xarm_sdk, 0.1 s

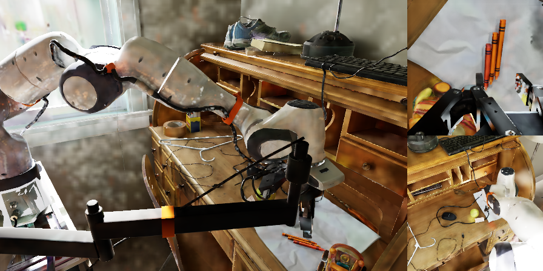R 572 -588 231, 9 -14 -99, 88 48 1, 45. Camera 11 -854 751, 57 71 -41, 78 -62 0
arm.set_servo_cartesian([571.8, -588.3, 230.8, 179.5, 9.6, 118.5])
arm.set_gripper_position(433)

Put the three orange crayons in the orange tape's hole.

arm.set_servo_cartesian([573.3, -588.1, 229.9, 179.7, 9.7, 118.8])
arm.set_gripper_position(432)
